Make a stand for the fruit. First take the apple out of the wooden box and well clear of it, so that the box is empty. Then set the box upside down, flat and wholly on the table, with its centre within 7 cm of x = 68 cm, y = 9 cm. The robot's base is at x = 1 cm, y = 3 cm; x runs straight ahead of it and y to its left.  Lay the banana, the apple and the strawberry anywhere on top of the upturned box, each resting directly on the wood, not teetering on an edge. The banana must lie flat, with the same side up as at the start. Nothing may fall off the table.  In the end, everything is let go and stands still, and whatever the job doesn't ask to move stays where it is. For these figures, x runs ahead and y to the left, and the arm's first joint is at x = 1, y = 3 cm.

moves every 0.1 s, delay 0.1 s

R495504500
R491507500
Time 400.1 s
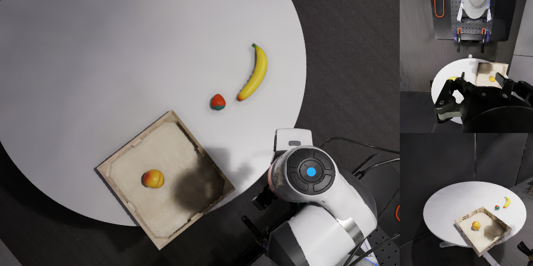C584 R542766248504600496426500433084e617680162

R479516500
R468524501
R467524500
R463527499
R460528500500502502500
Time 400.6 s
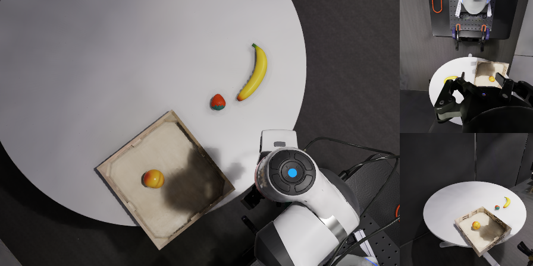C584 R535773249505600496427501432084e613678166

R457529500
R465522500
R464522500
R461522501
R456525502
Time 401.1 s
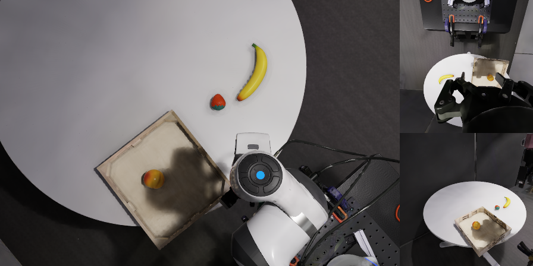C584 R524782249504600497427501432084e605676174

R463520501
R461522501
R459523502500502501500
R454526502
R462520501
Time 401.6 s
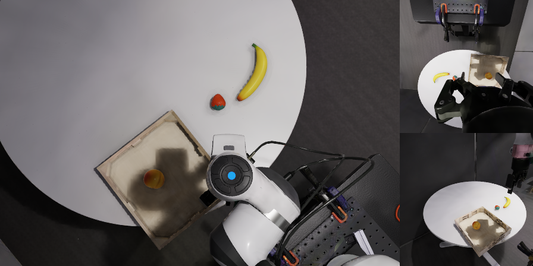C584 R512791250503600498427501432084e595675182

R462522502
R460523504
R456526505500502501500
R464521504
R463524505
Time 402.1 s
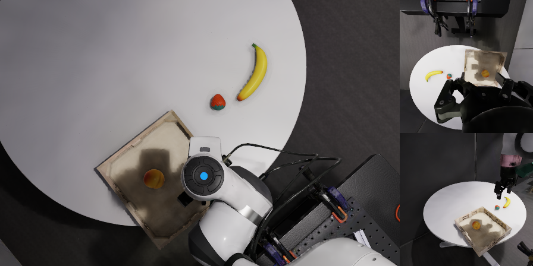C584 R500800249502600497426499433084e585677191

R462525506502501501500
R458528506
R465523505
R464525504
R463527505
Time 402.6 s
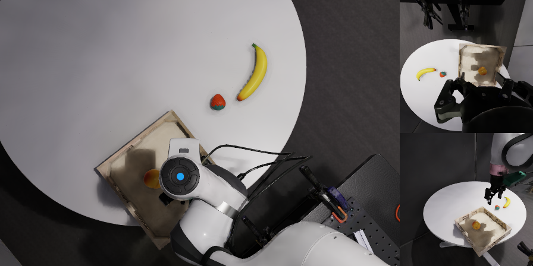C584 R490809250501600497426499433084e575681199

R459531506
R466525505
R466529505
R466531505
R463535506
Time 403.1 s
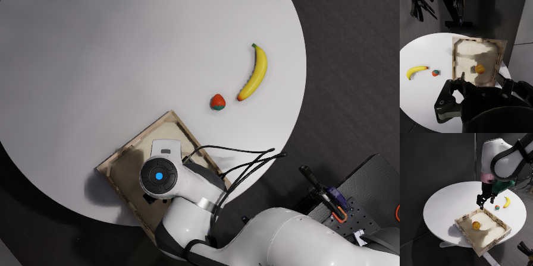C584 R479819250501600498426499433084e566687206

R469528505
R471533506502501501500
R474534506
R475535507
R479531507
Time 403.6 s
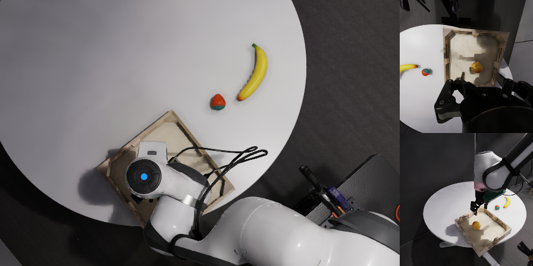C584 R471831250501600498426499432084e557694211

R483528507
R487524508
R490520508503501500500
R492517507503501500500
R492513507503501500500
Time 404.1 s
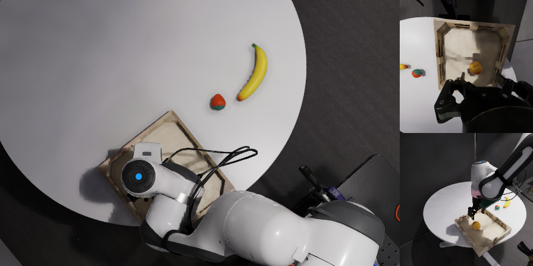C584 R468840250501600498426499432084e551700214

R493511506
R494510506
R494510506
R495510506
R495508507
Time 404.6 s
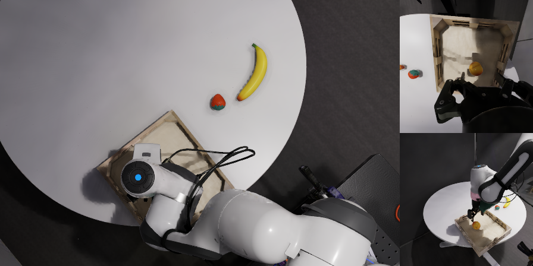C584 R468844250501600498426499432084e549702215

R495505507
R495503507
R495501506
R495500506
R496500504
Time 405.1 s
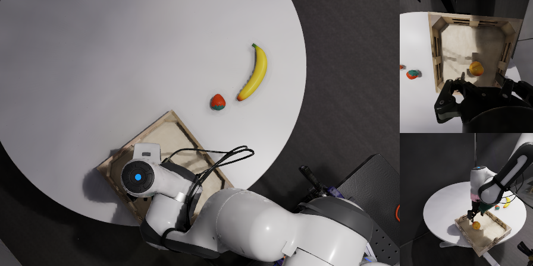C584 R467845251501600499426500433084e548703216

R498501503
R499501502
hold
hold
hold
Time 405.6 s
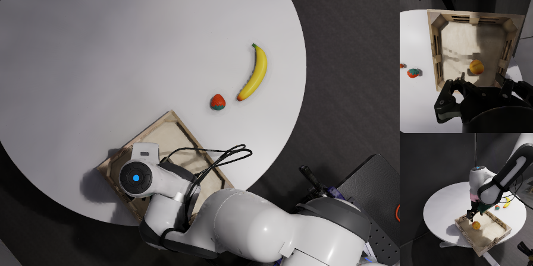C584 R466846252501600500426501433084e547705216

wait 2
R500507499
R500514499
R500527500
R500534500
R499535501
R498529501
R497523501
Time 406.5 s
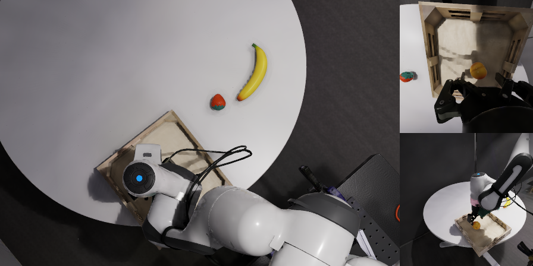C584 R467856252501600500426500433084e544709218

R496518502
R497515502
R497512501
R498511501
R498509501
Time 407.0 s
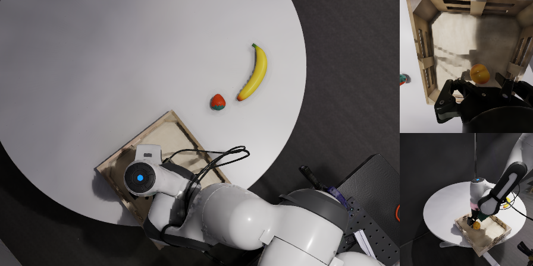C584 R466862252501600500426500433084e541714219

R498509501
R499509501
R499508501
R499506501
R499504501
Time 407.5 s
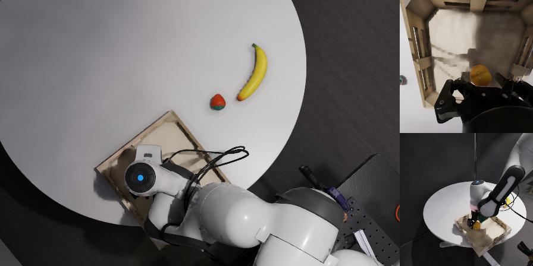C584 R466865252501600500426500433084e540716220

hold
hold
R499500500500500501460
R500500500500500501460
R500500500500500500460
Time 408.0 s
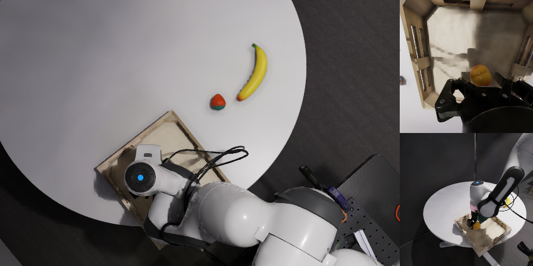C584 R466865253500600500426500433072e540716220

R501500499500500500460
R501500499500500500460
R502500499500500500460
R502501499500500500460
R502501499500500500460
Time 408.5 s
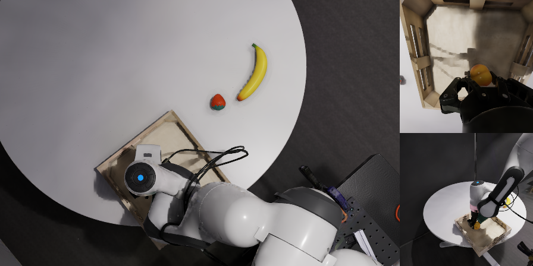C584 R466865253500600500426500433055e540716220

R502501499500500500460
R502501499
R502501499
R502501499
R502501499
R502501499
R502501499
R502501499
R502501499
R502500499
R502500499
R502500499
R502500499
R502501499
R502500499
R502500499
R502500499
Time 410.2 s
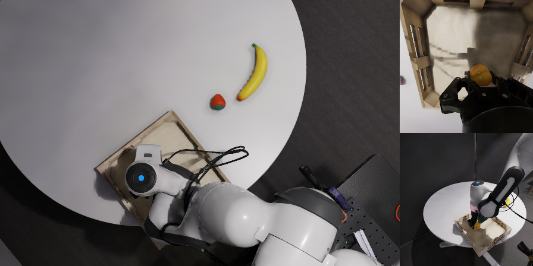C584 R466865253499600500426500433055e541715220

R502500499
R502494499
R502487499
R506469502
R510451505
R520446512500499499490
R532447518499497499490
R540454521499495499490
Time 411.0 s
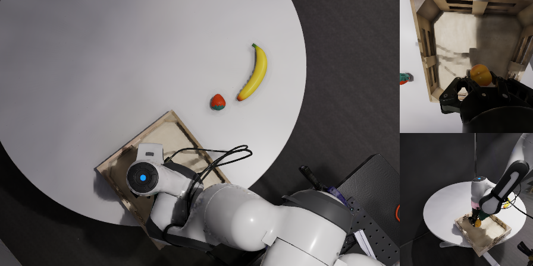C584 R469856255500600502425501433055e545710219

R546467522498493499490
R547476521498492499490
R545482520498491500490
R530485513498493501490
R528486514498492502490
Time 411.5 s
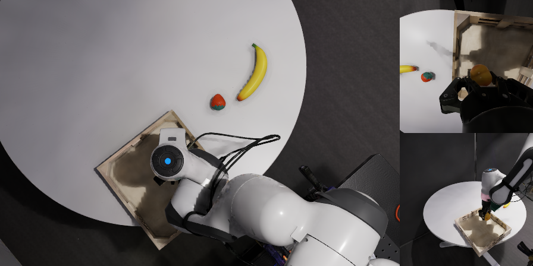C584 R487851263502600501429502430055e554702220

R528487516499491503490
R532487520499490503490
R524487516499492503490
R526486518499491503490
R527486519500490503490
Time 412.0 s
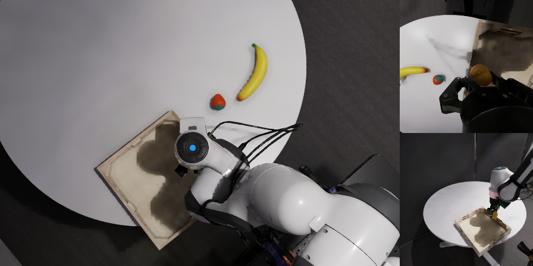C584 R500851269502600500434501425055e560699223

R532486522500490503490
R524486518500492502490
R526486519500491502490
R526486520500490502490
R531487523500489503490
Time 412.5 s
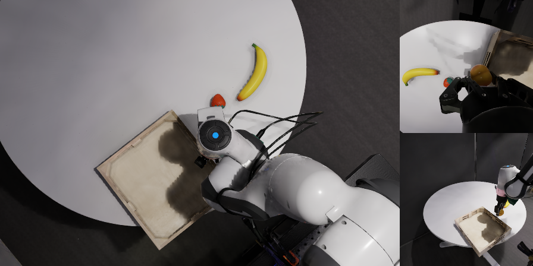C584 R512851275503600499440501420055e566697225

R523487519500491503490
R526488521501492503490
R527488522501492503490
R531488524501491502490
R523488520501492502490
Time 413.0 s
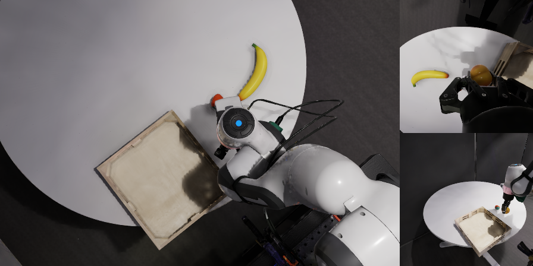C584 R525851281502600499445500416055e571696228

R524494521501492502490
R525500522501492503490
R528505524501492503490
R524514523501494502490
R517521521501495502490
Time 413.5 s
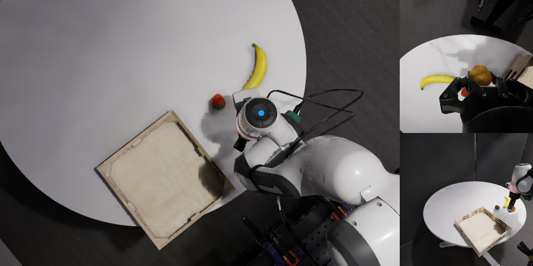C584 R537853287502600499450500413055e576697231

R508524517501496502490
R502520515501496502490
R497517515501497502490
R495513517501497502490
R494511518501497502490
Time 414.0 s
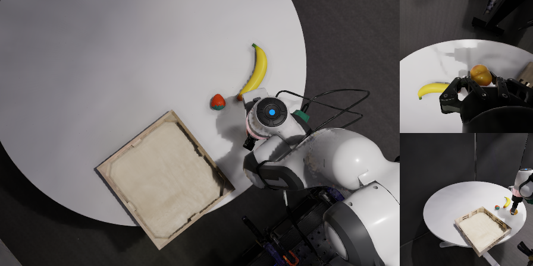C584 R542861287502600499450500413055e576701236

R493509518501497502490
R493509517502497502490
R494506517502497502490
R494506516502496501490
R494506516502497501490
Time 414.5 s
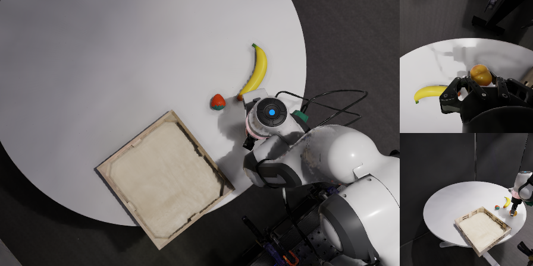C584 R542865287501600498450499413055e575704239

R493505516502497501490
R492502516502497501490
R492500516502497501490
R492499515501497501490
R492499515501497501490
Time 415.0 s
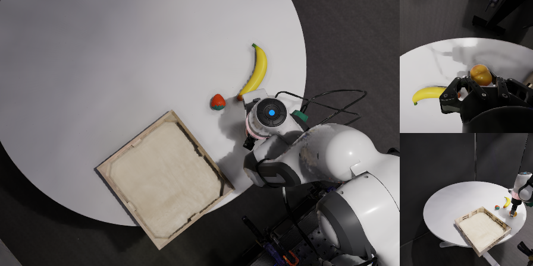C584 R542866287501600499451499413055e575705240

R493499515501497501530
R494499512501498501530
R496500508500498501530
R499500503500499500522
R500500500499500500514
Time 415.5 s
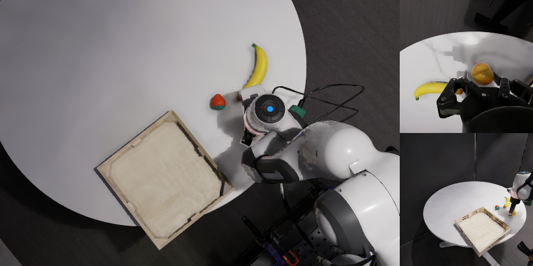C584 R540866292500600501453501412079e574706240

R501500498499500500505
R501499498
R501499498
R501499498
R500499498
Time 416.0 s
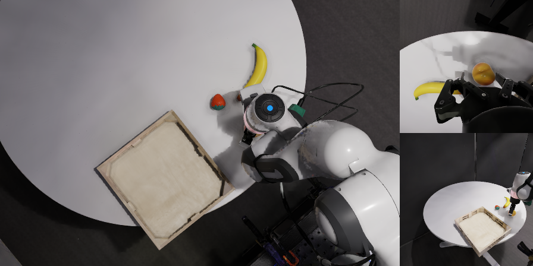C584 R540867292500600500453500412084e574706241

R499498498
R499498498
R499498499
hold
hold
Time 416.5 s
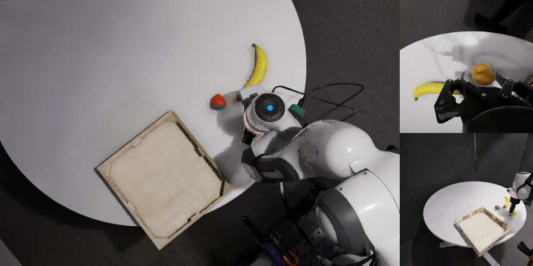C584 R540866291500600500453500412084e575706240

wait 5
R501493500
R501488499
R500472498
R500457497
R497441489506499499500
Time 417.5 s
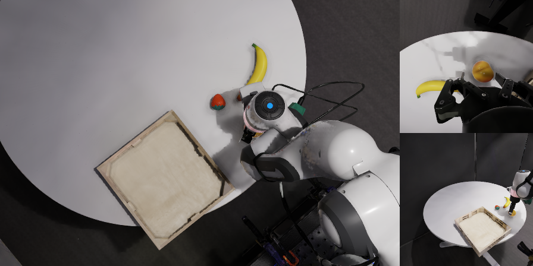C584 R539862292500600500453500412084e575702236

R495431481510498497500
R487435463515498495500
R480442449518498494500
R476460443518498495500
R474475443518499497500
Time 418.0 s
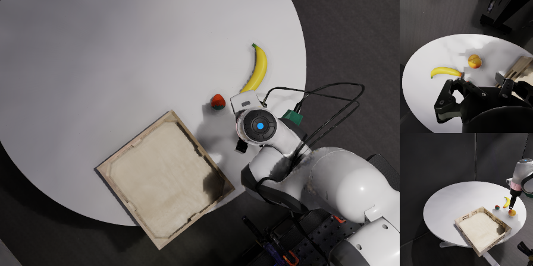C584 R532841284507599515458517411084e574690220

R475486449517499498500
R483494465512500500500
R483498468511500501500
R482499469512499500500
R480499465515498499500
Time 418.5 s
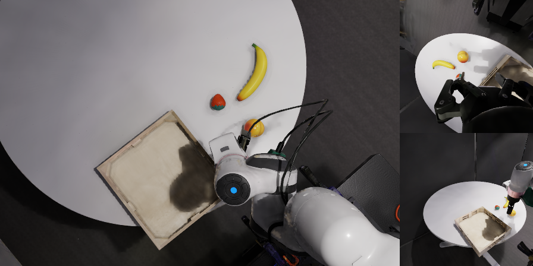C584 R524837269510594531462533414084e570685206

R484499471512499499500
R482498469513499499500
R481497468514499498500
R478497465516498498500
R473497460518497498500
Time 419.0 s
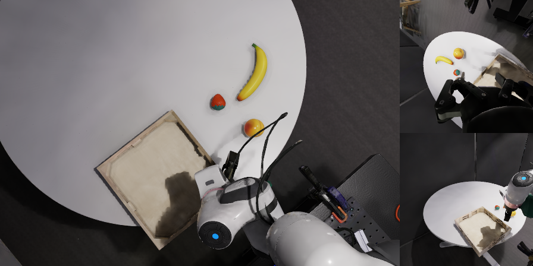C584 R517837257514588546466548419084e565685199

R470498458519496498500
R469499461519496498500
R467501462519496498500
R467504464519496498500
R467507464518496498500
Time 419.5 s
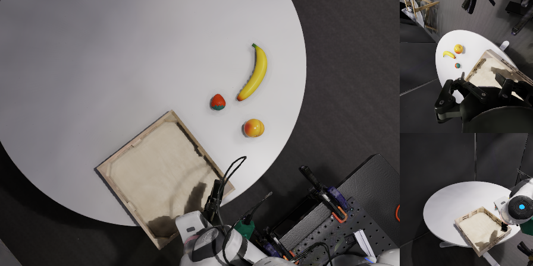C584 R507834241516574565474567430084e559686189

R467509462517496497500
R467511461517497497500
R467511461517497497500
R467512460517497498500
R466512460518497498500
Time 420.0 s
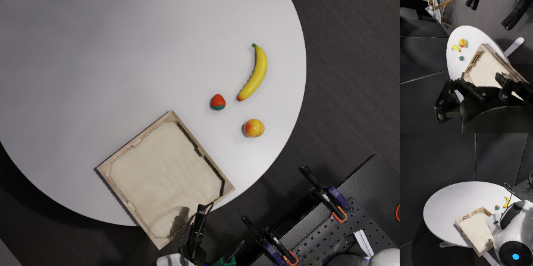C584 R498833228517558580482581445084e549693179

R466512460518497498500
R465513459518497498500
R465514458517497498500
R464514458517497499500
R472514469513498500500
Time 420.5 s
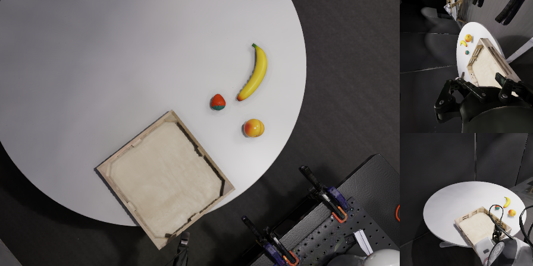C584 R487832213516539591490592462084e540704168

R472516469512498500500
R470517468513498499500
R467516464514498499500
R472517470511498499500
R473526471511497498500
